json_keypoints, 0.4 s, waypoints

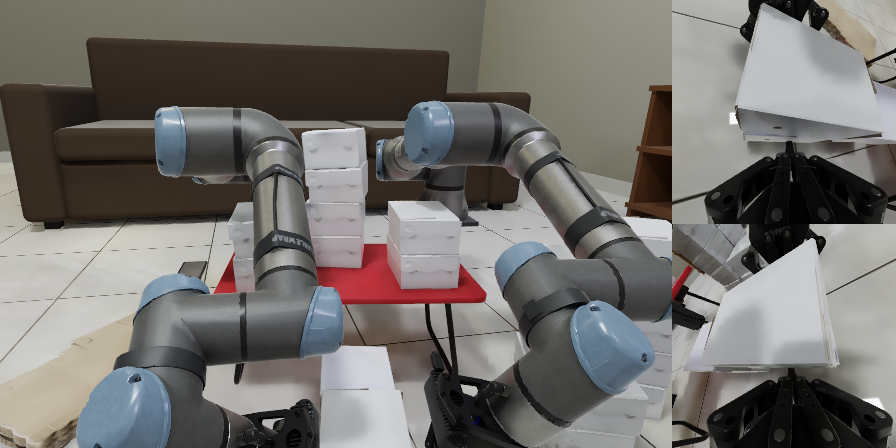R 762 -182 87, -39 56 -73, 86 -5 -50, 0. L 772 -44 92, -32 -44 -84, -94 5 34, 1. Camera 1203 -216 569, -95 12 -28, 12 99 1
{"right": {"points": [808.5, -249.5, 174.6, 752.9, -181.7, 92.1, 770.4, -182.7, 82.0]}, "left": {"points": [811.1, 8.7, 192.7, 762.5, -43.5, 95.7, 781.9, -44.4, 88.7]}}

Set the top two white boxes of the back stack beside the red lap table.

{"right": {"points": [797.9, -246.7, 148.0, 742.7, -178.4, 65.6, 760.0, -179.4, 55.6]}, "left": {"points": [799.4, 6.4, 164.0, 750.6, -46.1, 67.2, 769.8, -47.2, 60.3]}}
